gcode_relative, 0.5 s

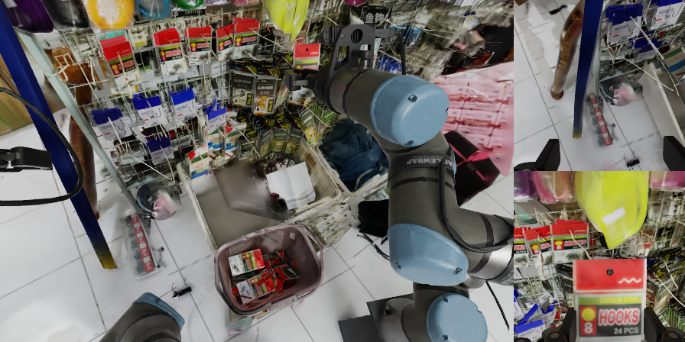R 507 -106 875, 89 5 -46, 5 -100 0, 59. L 375 442 795, 46 -3 -89, -1 -100 3, 88. Camera 53 112 1229, 52 -17 -84, -17 -98 9

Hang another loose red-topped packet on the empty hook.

T1 G91 G1 X25.2 Y0.7 Z-15.4 A0.7 B-10.5 C0.0 S47.8
